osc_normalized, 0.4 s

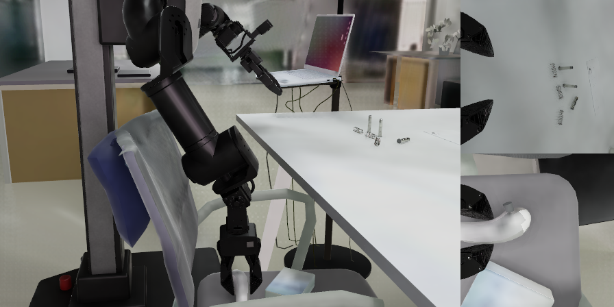R 141 -414 -239, 9 16 -98, 98 -16 7, 34. L 378 171 133, 66 -22 -72, -31 -95 0, 63. Camera -51 -1402 333, 16 96 -24, 99 -16 0

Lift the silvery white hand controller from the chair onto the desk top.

[0.037, -0.002, 0.289, -0.001, -0.001, 0.000, 1.00, 0.000, 0.000, 0.000, 0.000, 0.000, 0.000, -0.39]
